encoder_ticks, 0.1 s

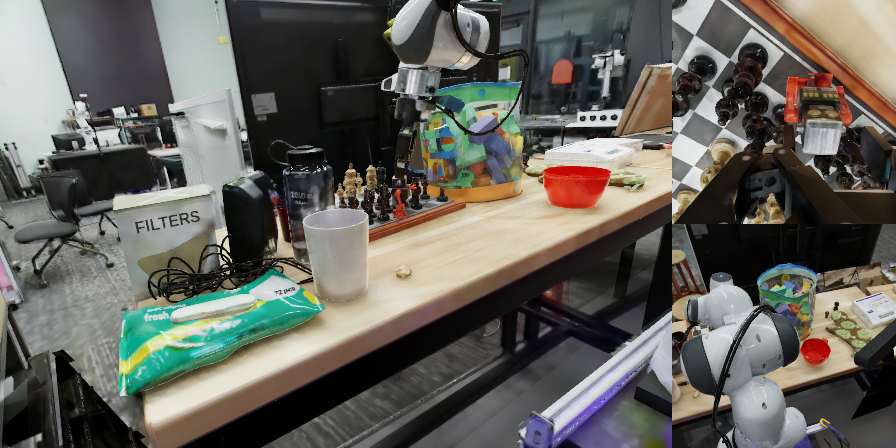R joints 6 -4 -3 -133 11 138 -46, 539 50 125, 15 14 -98, -66 75 0, 52. Camera -66 584 277, 82 -47 -31, -52 -85 -9
2118,1999,2012,539,2173,3613,1525,52

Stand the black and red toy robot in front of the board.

2120,2013,2011,537,2179,3629,1518,53
